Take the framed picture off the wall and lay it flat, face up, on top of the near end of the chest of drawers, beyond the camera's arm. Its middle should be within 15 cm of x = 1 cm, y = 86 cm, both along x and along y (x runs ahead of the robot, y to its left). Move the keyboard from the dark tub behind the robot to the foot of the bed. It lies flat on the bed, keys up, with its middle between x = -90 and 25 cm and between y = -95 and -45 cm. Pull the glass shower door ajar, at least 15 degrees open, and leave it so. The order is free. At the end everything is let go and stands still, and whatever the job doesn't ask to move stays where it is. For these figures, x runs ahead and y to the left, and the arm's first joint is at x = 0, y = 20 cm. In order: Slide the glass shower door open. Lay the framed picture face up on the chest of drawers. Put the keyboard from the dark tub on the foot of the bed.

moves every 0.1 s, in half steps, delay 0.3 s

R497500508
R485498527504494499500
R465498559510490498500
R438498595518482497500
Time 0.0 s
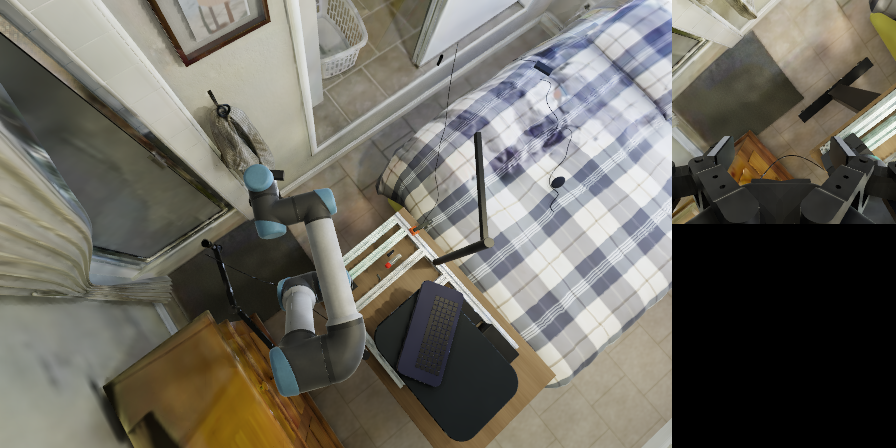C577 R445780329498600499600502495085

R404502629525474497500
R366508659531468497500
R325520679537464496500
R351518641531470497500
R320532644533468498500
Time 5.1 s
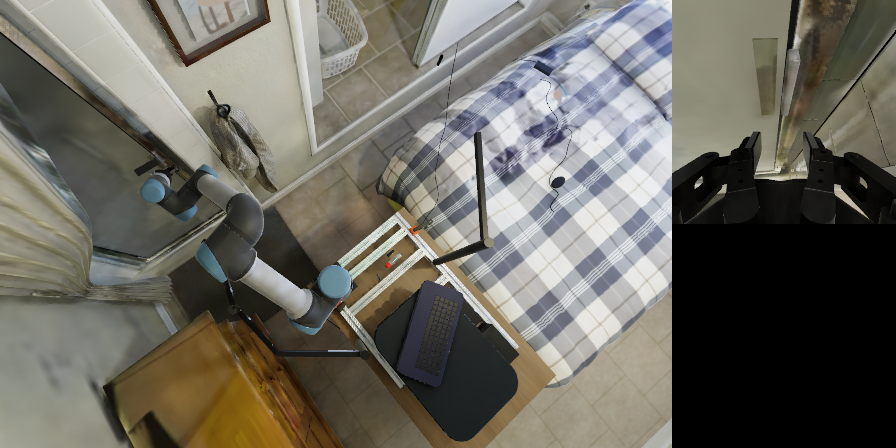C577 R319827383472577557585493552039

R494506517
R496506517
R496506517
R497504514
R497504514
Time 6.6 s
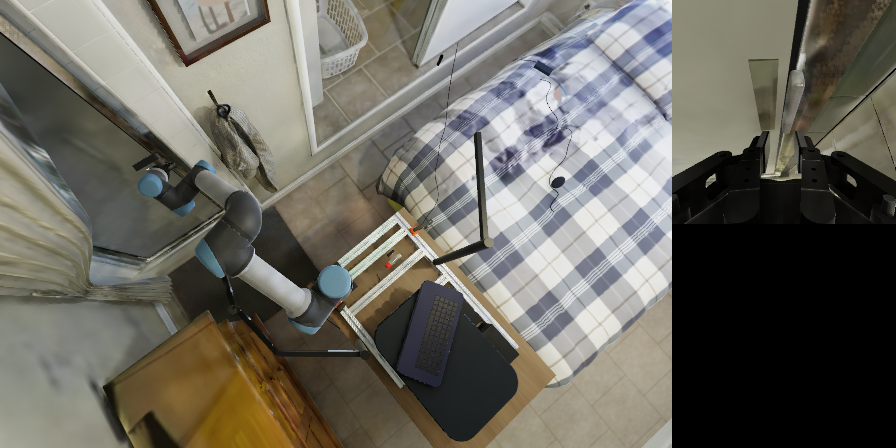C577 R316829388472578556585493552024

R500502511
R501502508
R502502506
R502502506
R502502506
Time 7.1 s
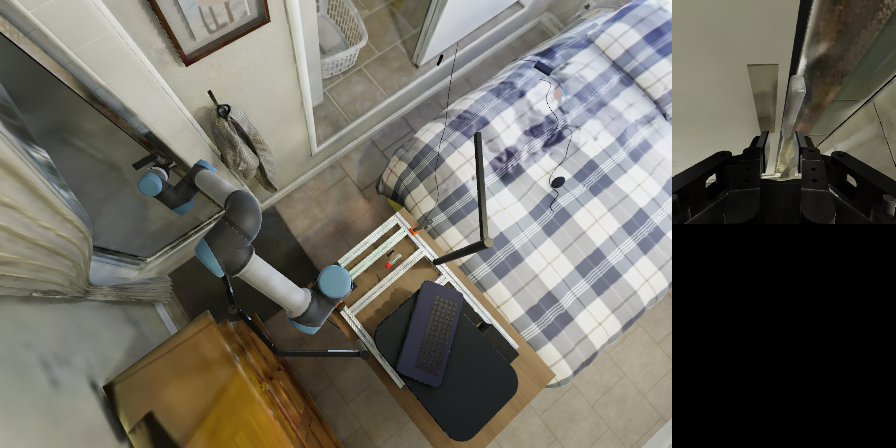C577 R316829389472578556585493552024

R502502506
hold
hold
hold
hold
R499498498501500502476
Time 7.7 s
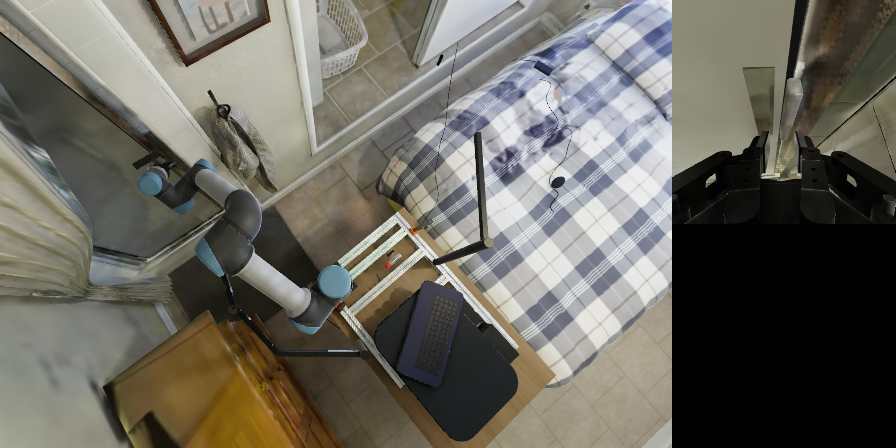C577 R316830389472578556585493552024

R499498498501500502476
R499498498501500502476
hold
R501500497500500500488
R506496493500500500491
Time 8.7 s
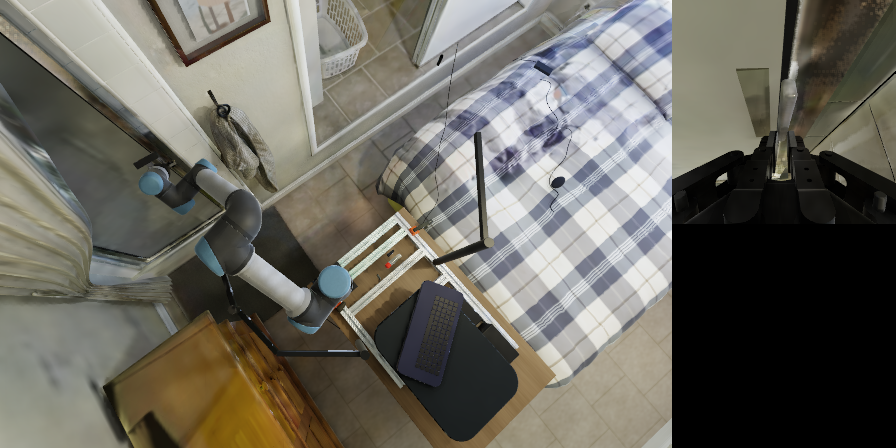C577 R317830389472578556585494551009

R504496499
R504496499
R504496499
R504496499
R504496499
R502496499
R502496499
R502496499
R502496499
R508496488500504500491
R515496479499506498491
R522496468499510498491
R526496462499512498491
R527496459499514498491
R528496457499514498491
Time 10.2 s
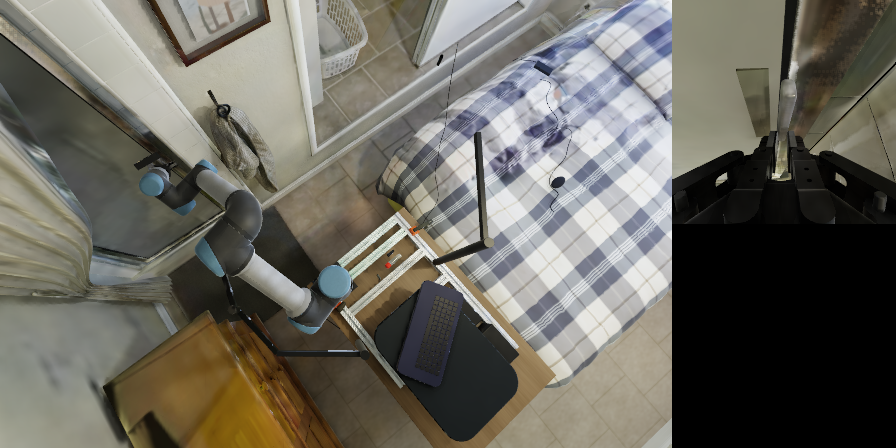C577 R318830388473578556586494550009

R528496457499514498491
R528496455499514498491
R528496455499514498491
R528496455497514499491
R528496455497514499491
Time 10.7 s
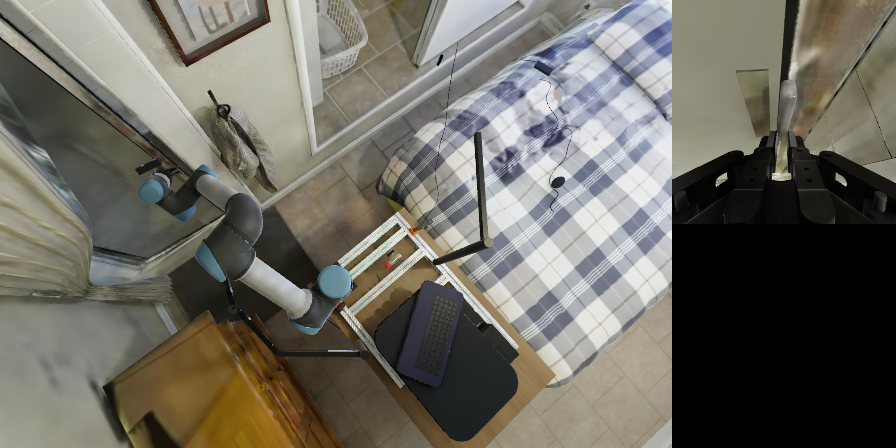C577 R322830381478579558590494544009

R525496454497514499491
R525496454499516498491
R525496454499516498491
R525496454499514498491
R525496454499514498491
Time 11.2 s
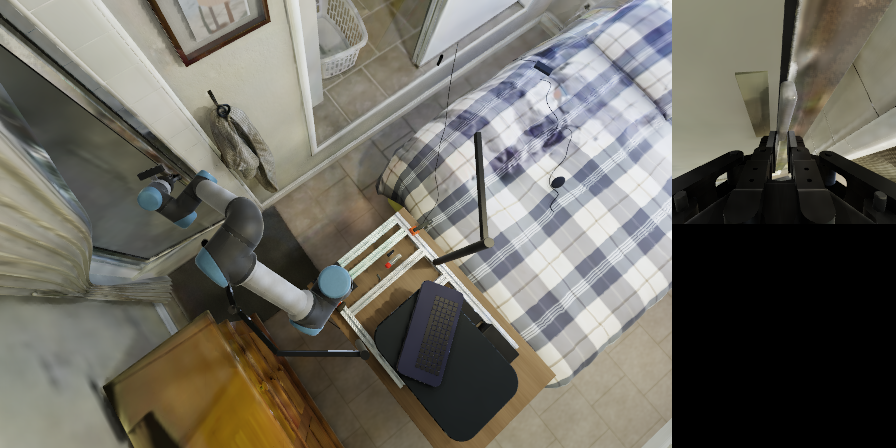C577 R325830375481579558592494538009

R525496454497514499491
R524496452497512499491
R524496452497512499491
R524496452500512500491
R523496453499510498491
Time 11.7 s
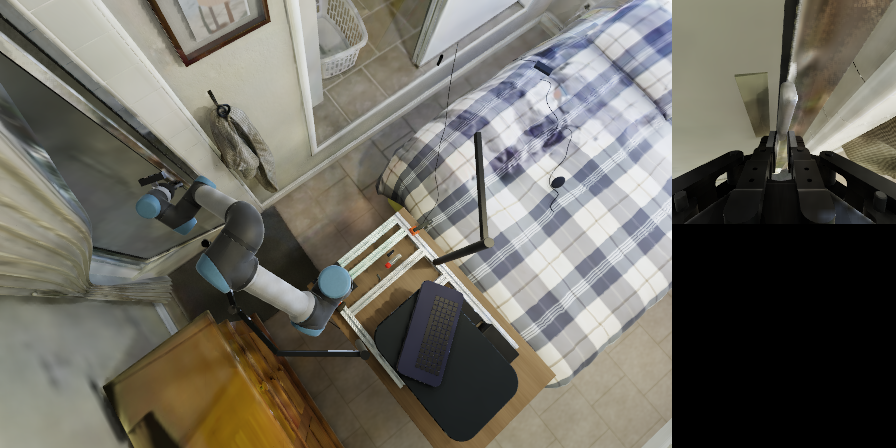C577 R328830369486580559595494531010

R523496453499508498491
R521496455497506499491
R520496458
R517496461497504499491
R517496466
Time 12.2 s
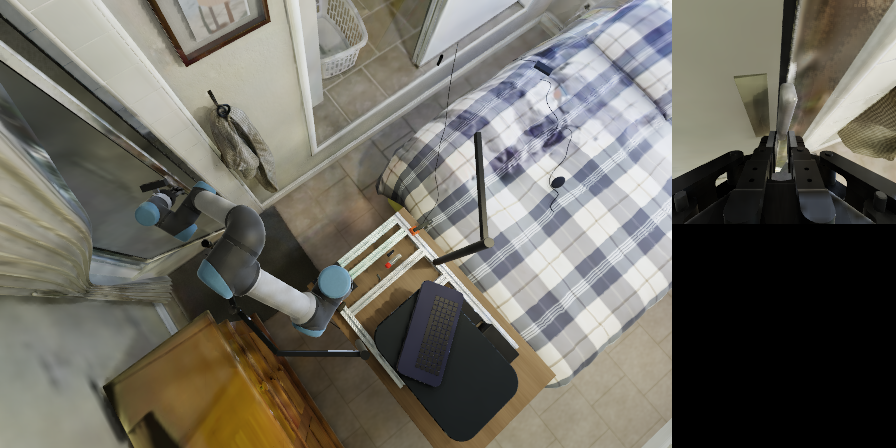C577 R331830362489580559596494526010

R514496471
R513496473
R511496474500504500491
R512496476
R510496477
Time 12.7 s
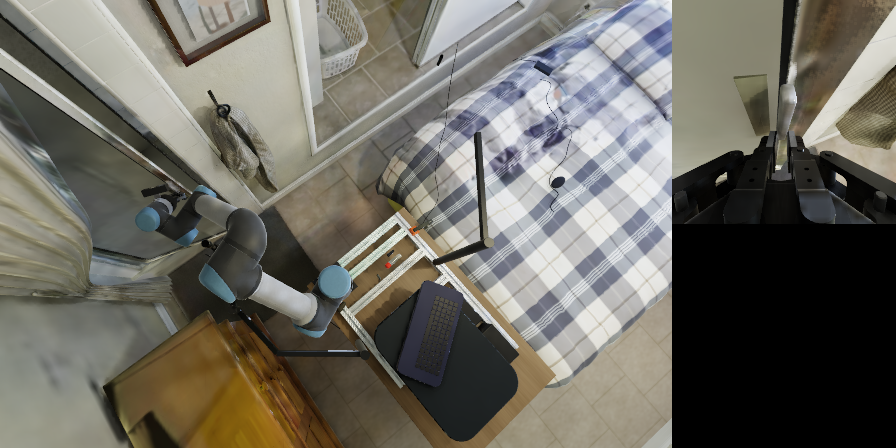C577 R333829357490581558597494525009

R511496479
R510496481
R508496482499502498491
R509496484
R508496486
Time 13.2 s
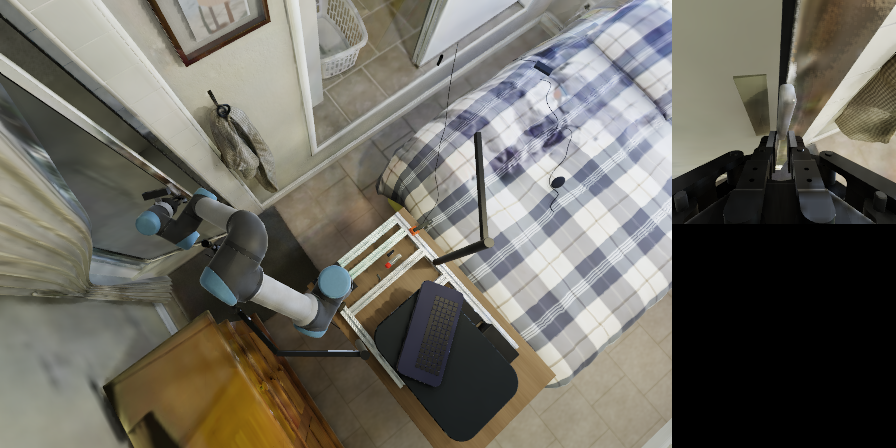C577 R334829354491581558597494523009

R508496486
R508496486
R508496488
R506496489
R506496489
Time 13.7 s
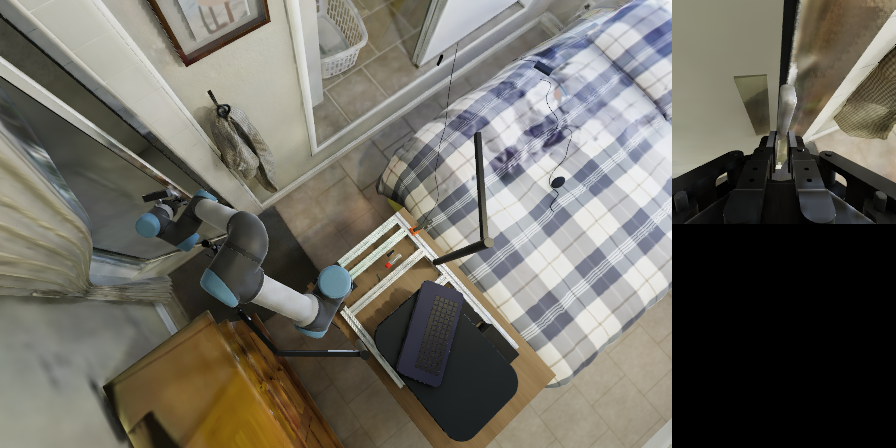C577 R335829352491581557597494523009

R506496489
R506496489
R506496489499502498491
R506496489
R506496489
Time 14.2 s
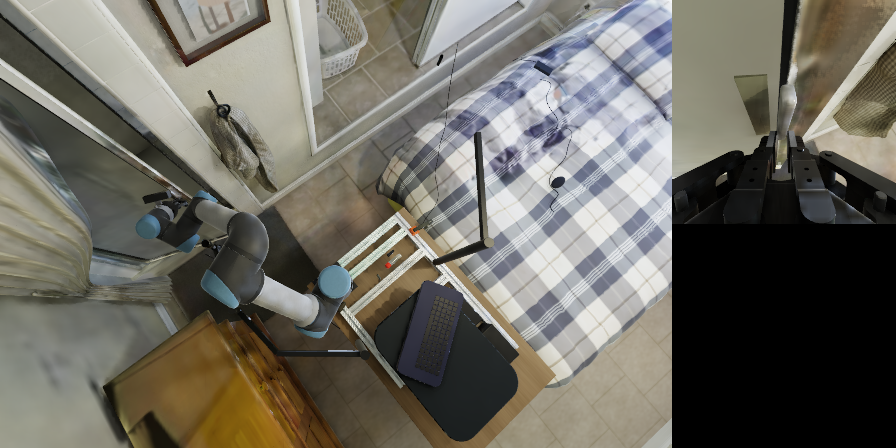C577 R335829351492581557597494523009

R507496491
R505496492
R506496493
R504496494
R505496496
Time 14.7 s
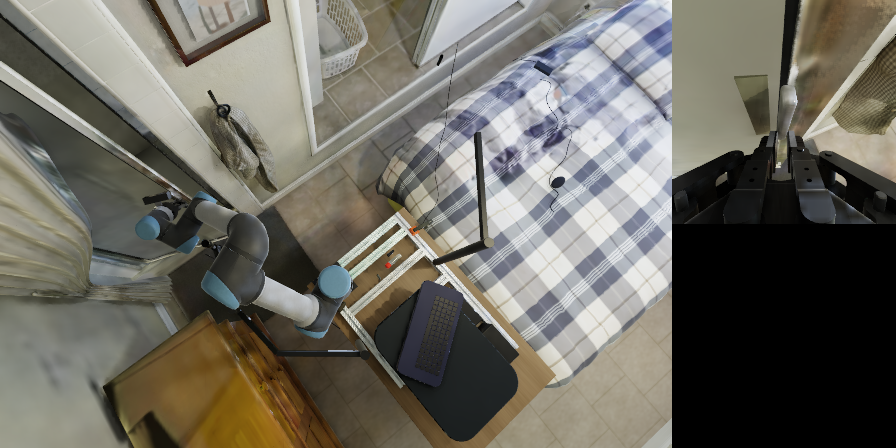C577 R336829350492582557597494522009

R505496496
R505496496
R506496498
R504496499
R504496499
R504496499500500500526
R504496499500500500526
R504496499500500500526
R504496499500500500526
R504496499500500500517
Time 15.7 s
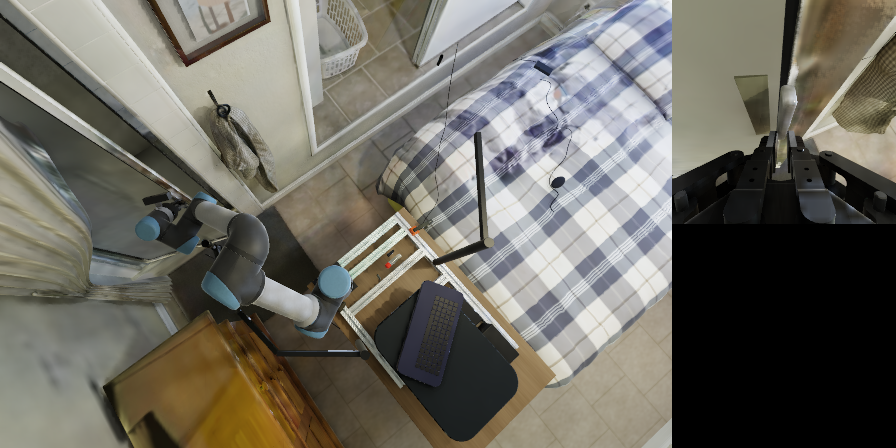C577 R336829349492582557597494522009

R502494499
R502494499
R500496500
hold
hold
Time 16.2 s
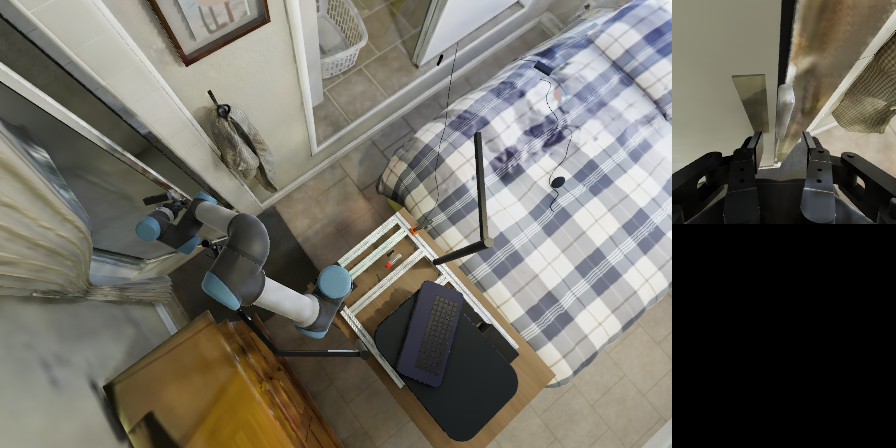C577 R336829349492582557597494522035

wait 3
R505508492497502499500
R511516485492504497500
R517524476490506495500
R519528471487506494500
R521530466486508492500
R521532466486508492500
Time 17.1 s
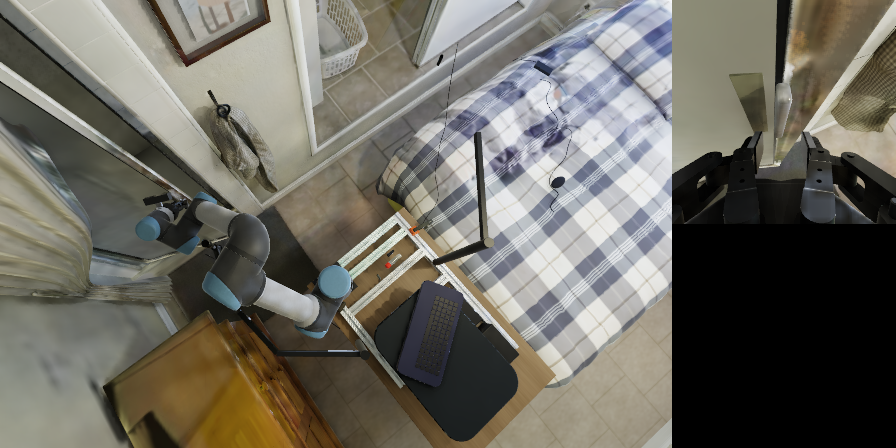C577 R337830348494583556598493521035

R522532464486508492500
R521530464486506492500
R521530464486506492500
R521532464486508491500
R521532466486508491500
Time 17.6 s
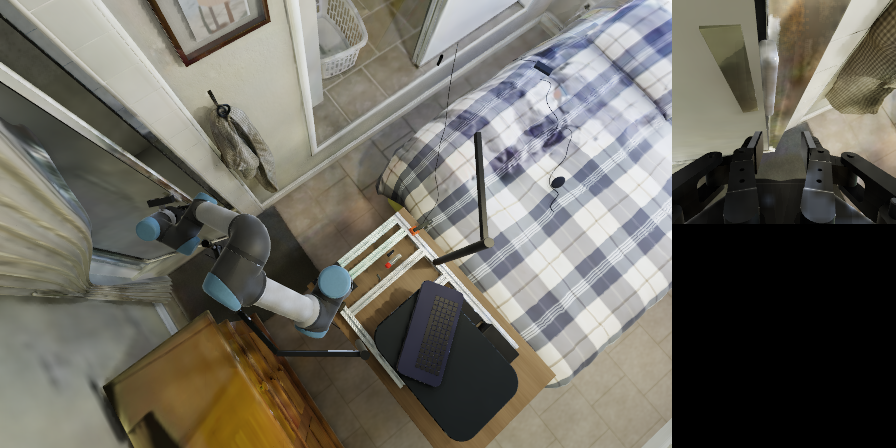C577 R340835344499587550598491518035

R521534466483508489500
R521534466483508489500
R521534466483508489500
R516530470486508492500
R519532471486508491500
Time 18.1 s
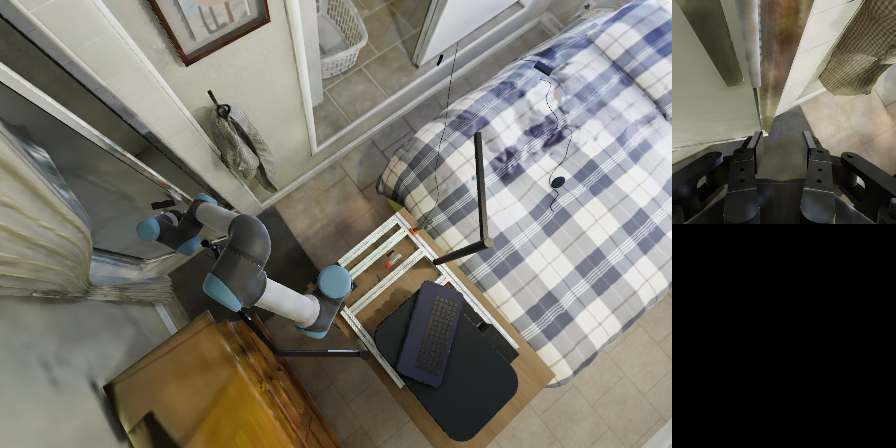C577 R344839339505590543598487514035

R521532471484510491500
R523534470483510489500
R525536469483510489500
R525538469481510490500
R523536472483510489500
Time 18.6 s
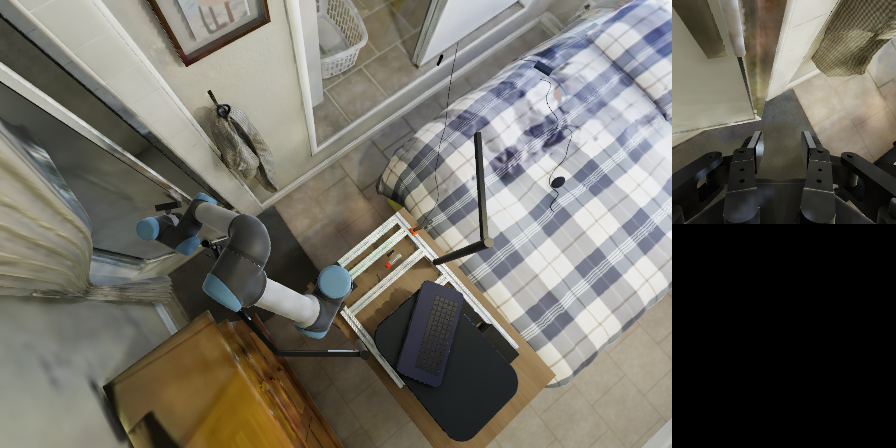C577 R347843335511593535598484511035

R526534473481510490500
R529534474480512488500
R533534474479512489500
R536534476478512487500
R534532478478512487500
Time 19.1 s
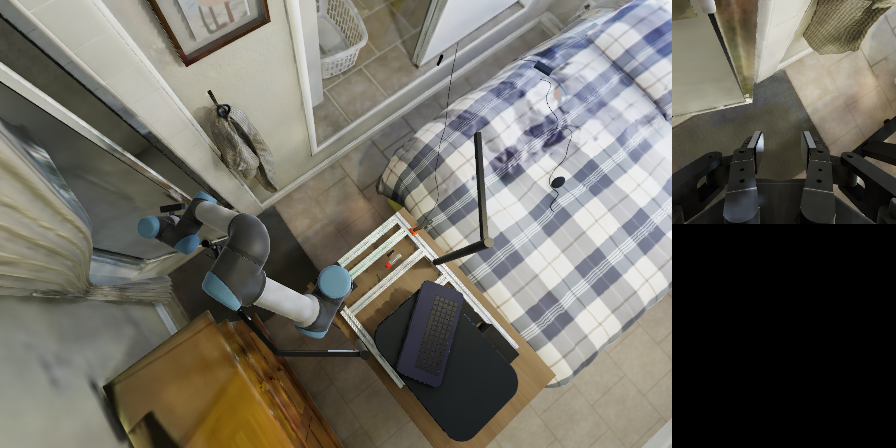C577 R351848330518595526598480508035

R537528484477510490500
R539524491476510492500
R544522496474510493500
R548520501474510493500
R546518502474510495500
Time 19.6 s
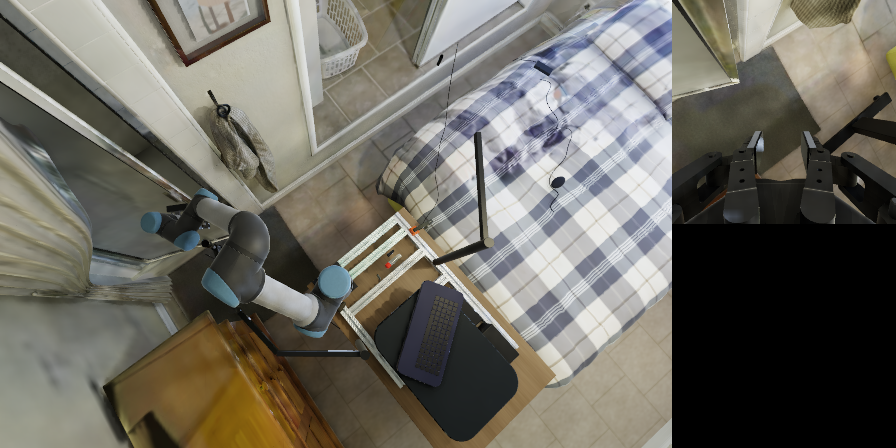C577 R356851327524596514597475505035

R544510509478506498500
R542504514479504502500
R542498520480504503500
R541496523481502505500
R540494525481502507500
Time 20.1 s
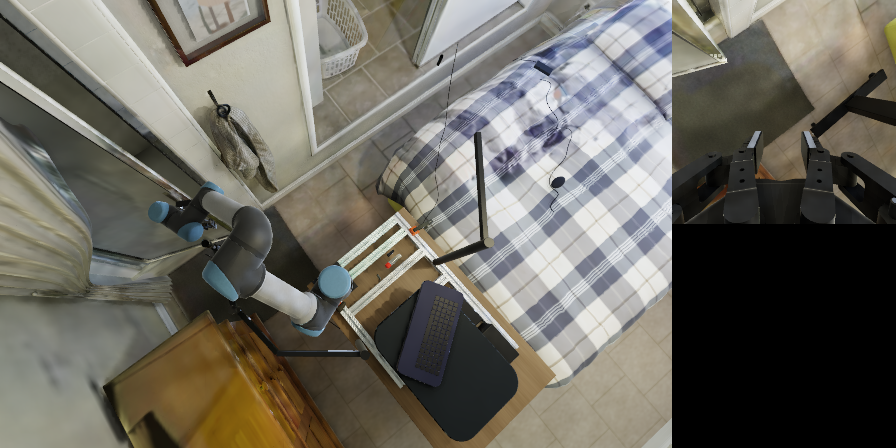C577 R363854328527596500596473504035

R540494525483502506500
R539494528483502506500
R532494522487502505500
R530490523488500507500
R530488523489500511500
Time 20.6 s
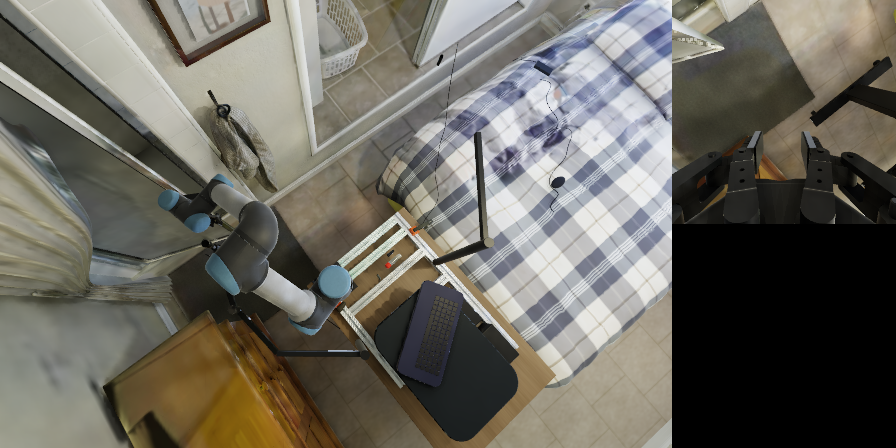C577 R369853332524597490597477505035

R531484525490498513500
R532482526490498513500
R532480528492498514500
R532480528492498514500
R532480528492498514500
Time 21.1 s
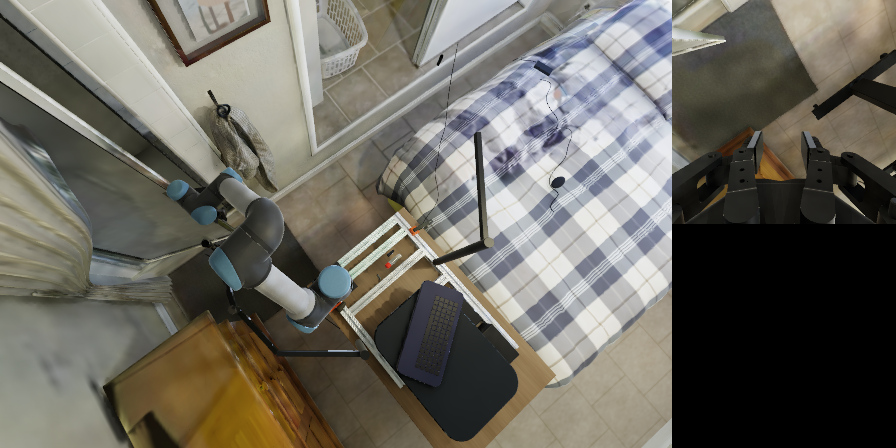C577 R373851335519597484598481507035

R532478528491498514500
R524484523494498511500
R544458537492494524500
R565432552490490536500
R584406562493484548512
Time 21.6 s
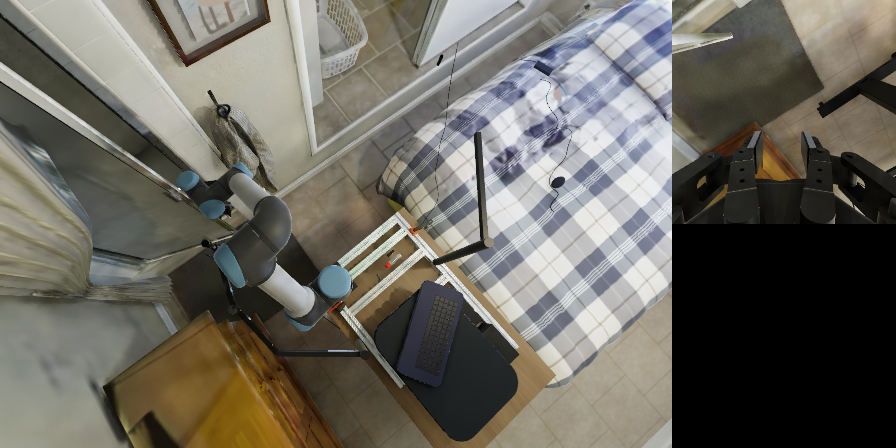C577 R378848340513597480599489508035

R596386566496482557512
R575408550498484546512
R552436534500490532512
R529464519501494519500
R514482509502496510500
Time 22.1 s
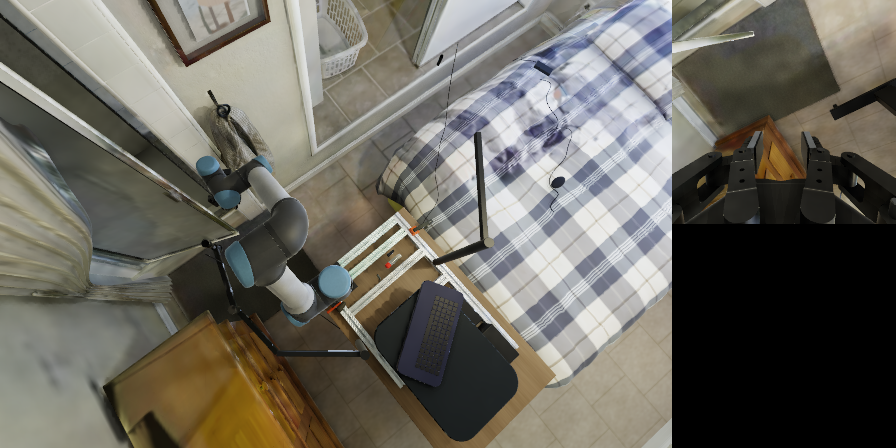C577 R390835348492597476598512516046

R506492504
R503498501
hold
hold
hold
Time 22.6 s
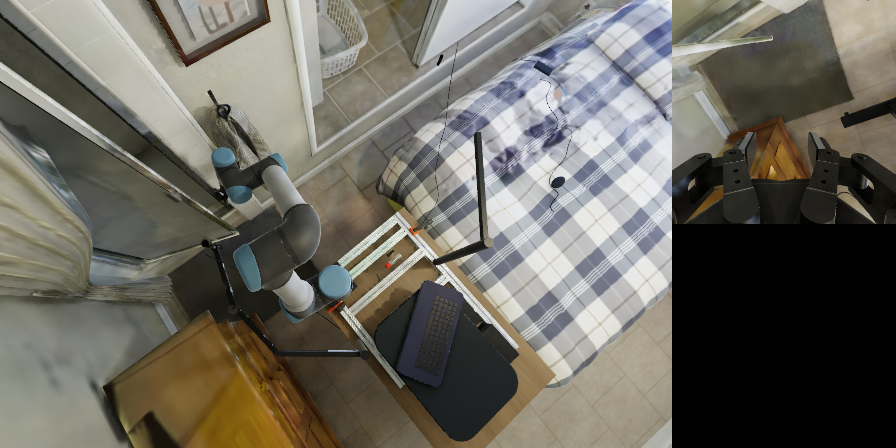C577 R393832350486596476597518518047

hold
R522470513501496515507
R547438527503492529507
R567412541506486545514
R581396550508484555514
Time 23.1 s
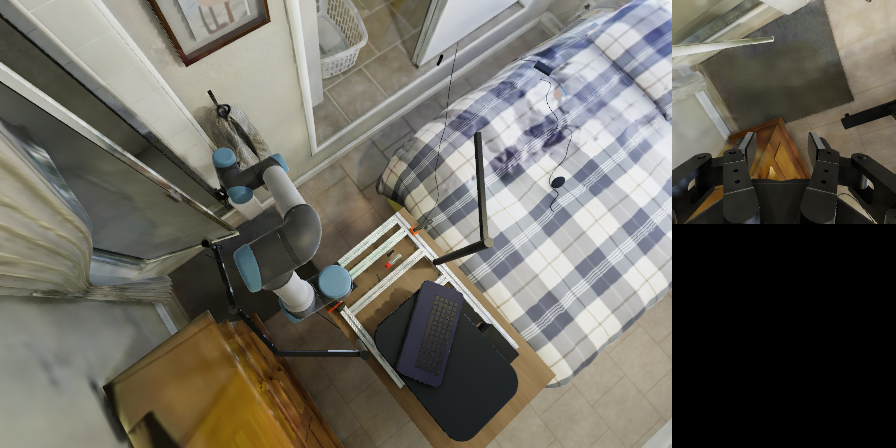C577 R393831350486596477596519518047

R587390554510484560516
R590388555514484563514
R588390556516486564515
R586394557519486566514
R584398558521488565515
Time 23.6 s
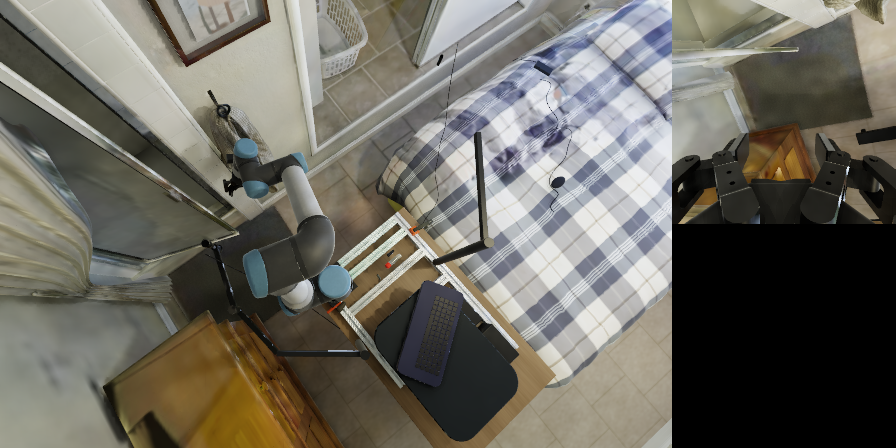C577 R405816358460589478585544527064

R582400556523490564514
R579404555526492563512
R575406555526496563510
R572408554528498562500
R568410553530500561500
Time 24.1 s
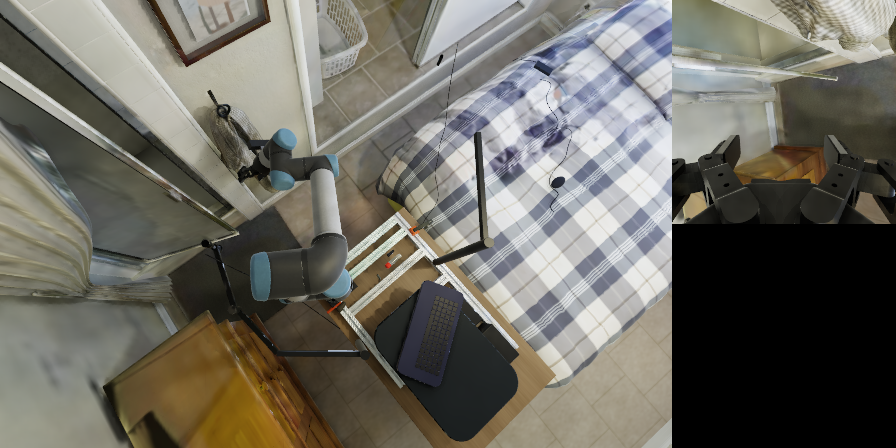C577 R416802366436575483566565537081

R563412553532502561500
R559412552534504560500
R555412554538508558500
R549412556539510556500
R545412560542516553500
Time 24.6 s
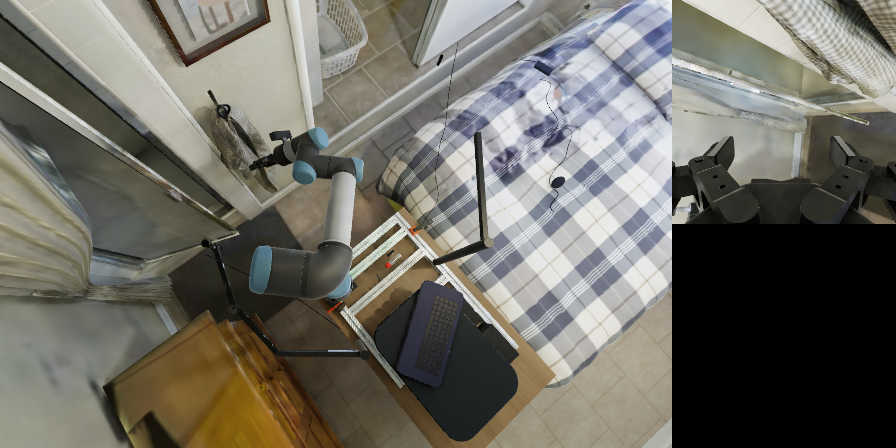C577 R427787374414550493540577550085

R540410564545518549500
R535408568547524544500
R530406572548526541500
R524402574550530536500
R519400576551532532500
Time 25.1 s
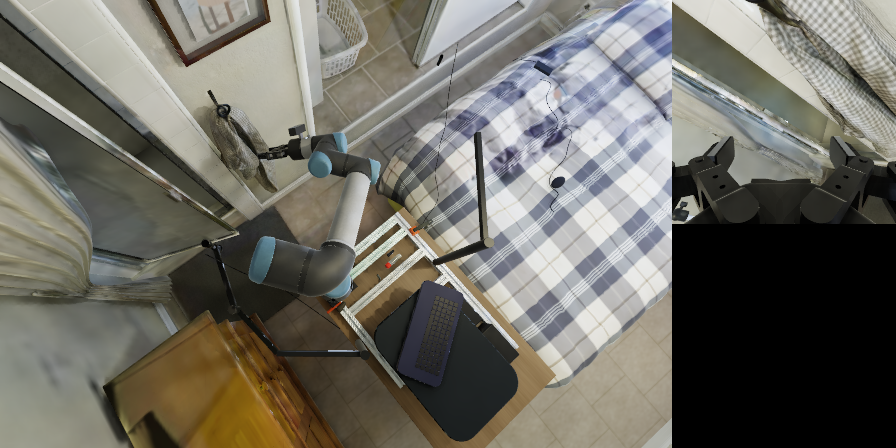C577 R433775382404527506524574563085

R512398577551534527500
R508394576552536525500
R503392574554538522500
R500392573553540520500
R496394572551544517500
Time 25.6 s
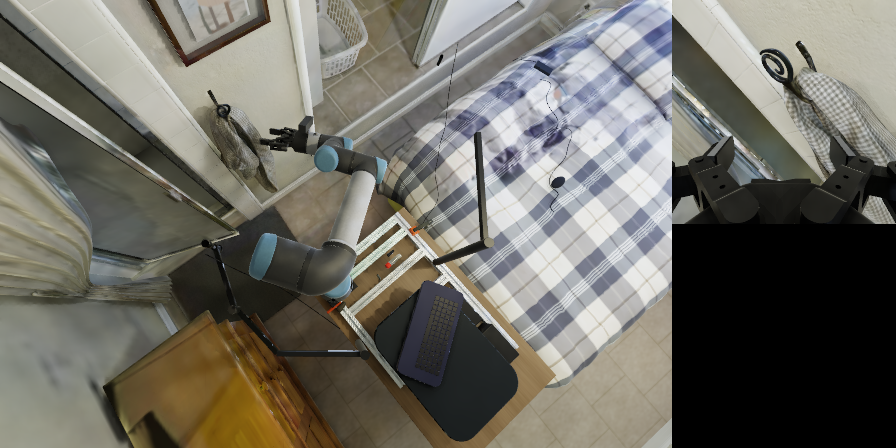C577 R436761393403505526524559577085

R492398574548546514500
R488406573545550511500
R484410575541552506500
R478418575537556501500
R473426575533558498500
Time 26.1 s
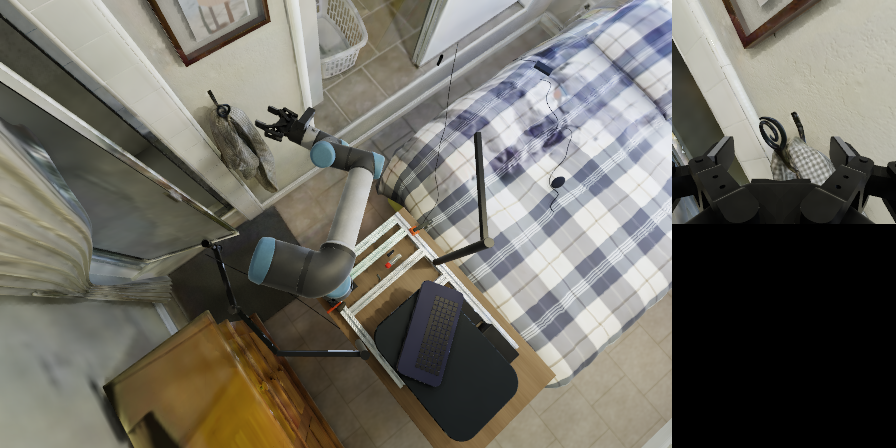C577 R435745404412486545537540584085

R468434572529560493500
R463442570525562488500
R468458555519550488500
R475474542511538489500
R481484529507526491500
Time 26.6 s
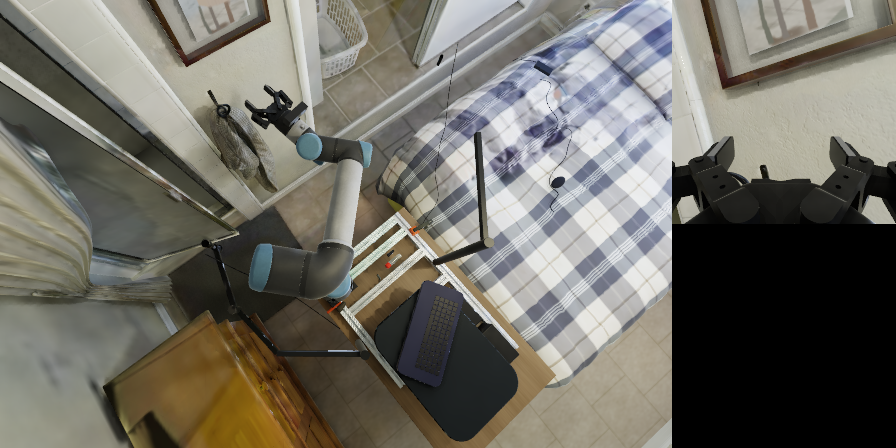C577 R432733415429475565561524576085

R486492520504518494500
R489496515502512495500
R490498513501510497500
R491498510501508497500
R491498510501508497500
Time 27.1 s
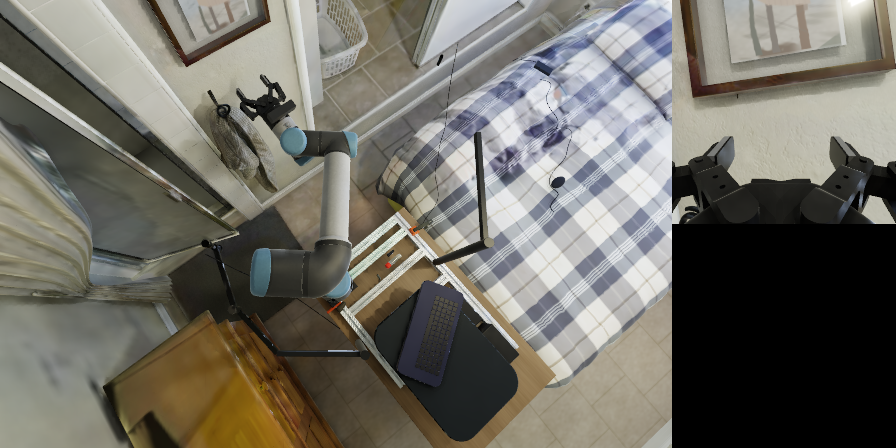C577 R429729420440474576574517565085

R491498510501506497500
R491498510501506497500
R491500510501506497500
R493500509501506497500
R493500509499506498500
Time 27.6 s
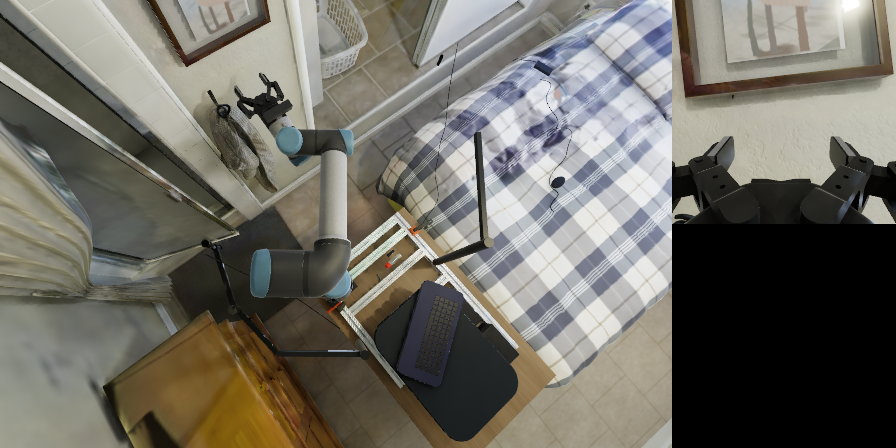C577 R428728421443474578577515562085

R493500509499506498500
R493500509499506498500
R492500507501506497500
R492500507
R494500507
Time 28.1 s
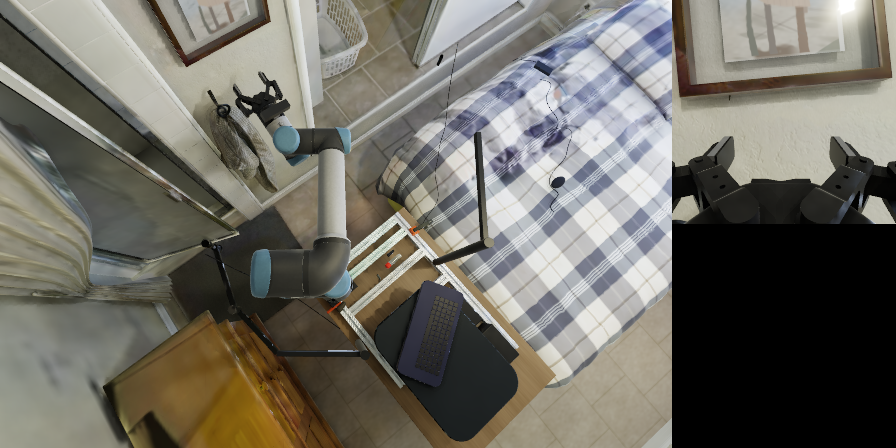C577 R427727422445474579579514559085

R493502505
R495502504
R495502504
R497502503
R497502503
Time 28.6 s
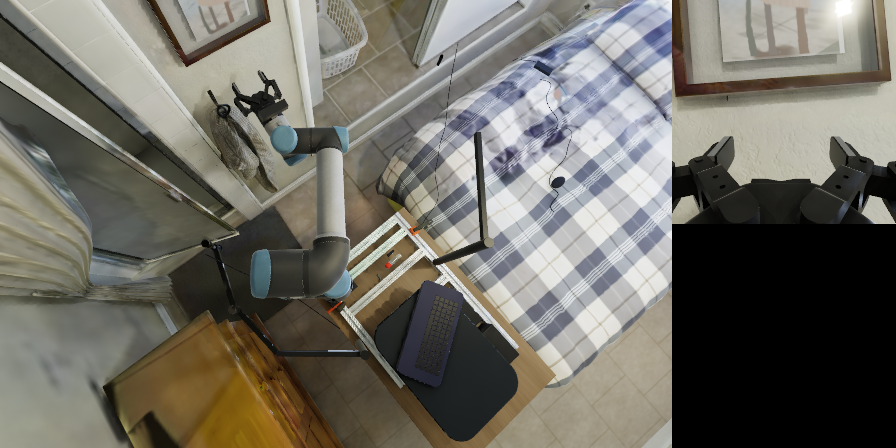C577 R427727422447474580581513558085

hold
hold
hold
hold
hold
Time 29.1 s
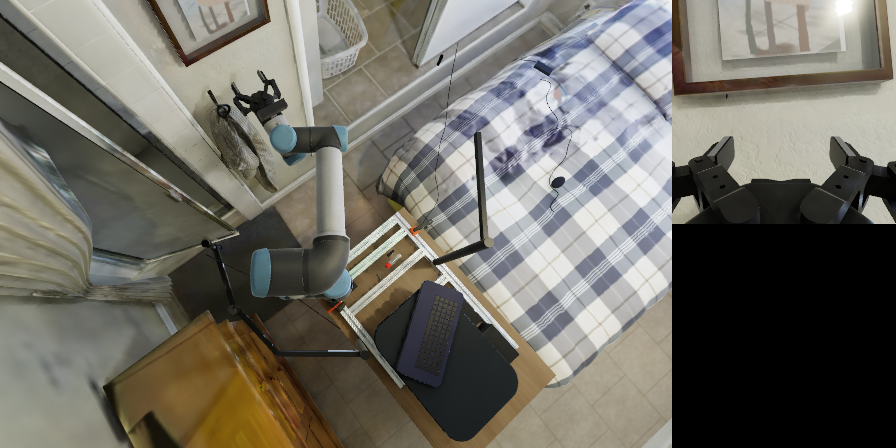C577 R426727423446474580581513558085

R494494507
R487490516
R481486524
R477482530
R474482533
R472480534
R478484528
R478484528
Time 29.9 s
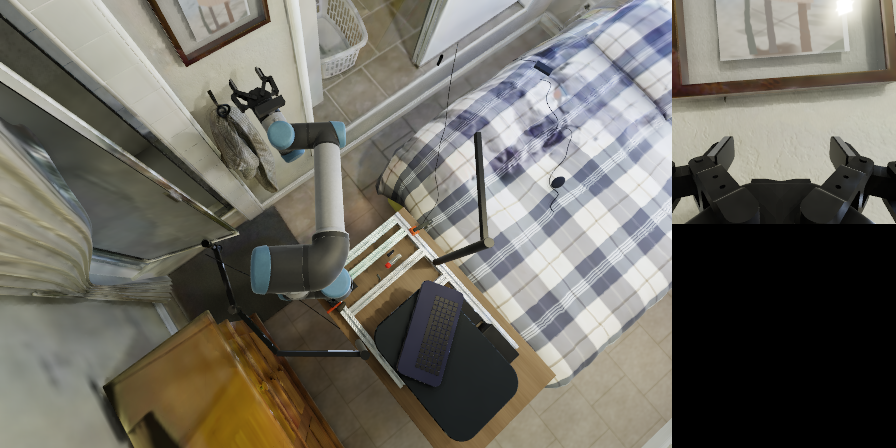C577 R424726426446474580581513558085

R478484528498502501500
R478484528
R478484528
R478486528
R480486525
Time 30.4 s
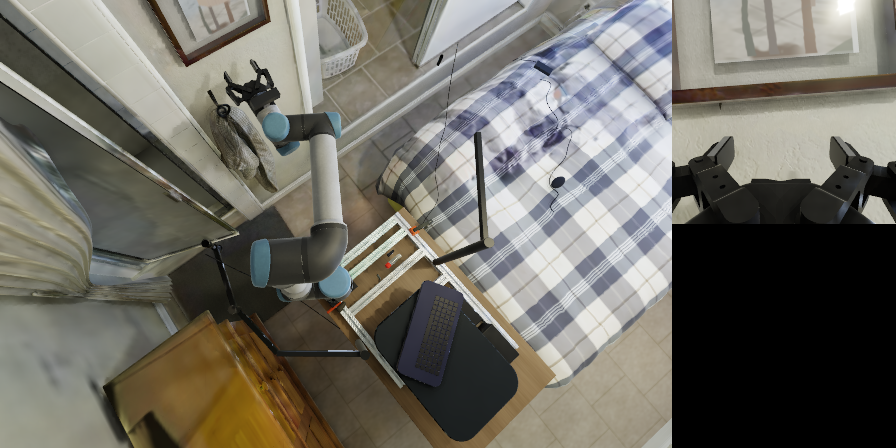C577 R420723430447474581581513558085

R483488524
R485488521
R488490518
R489492515
R489492515
